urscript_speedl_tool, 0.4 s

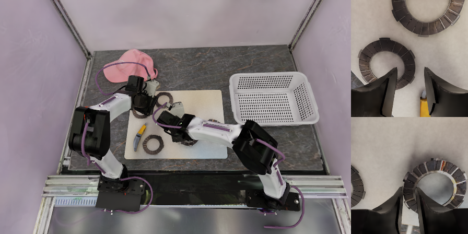R -37 908 368, -8 88 48, 98 -1 19, 20. L -190 911 506, 26 88 41, 85 0 -53, 40. Camera 945, -6 89 45, 100 6 0

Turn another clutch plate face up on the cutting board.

speedl(in_tool([-0.002, 0.000, 0.005, 0.00, 0.02, 0.02]), a=5) # right
rq_move(255) # right
speedl(in_tool([0.000, -0.001, 0.000, 0.00, 0.00, 0.00]), a=5) # left
rq_move(130) # left
